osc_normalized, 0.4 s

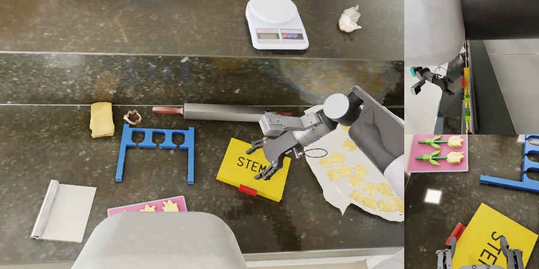R 414 -226 93, -9 61 -79, 99 14 -1, 69. L 172 117 2, 47 -88 -1, -1 1 -100, 3. Camera -7 11 846, 56 -11 -82, -6 -99 9

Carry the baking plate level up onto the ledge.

[0.000, 0.000, 0.000, 0.000, 0.000, 0.000, -1.00, 0.006, -0.001, 0.034, 0.000, 0.000, 0.000, 0.99]
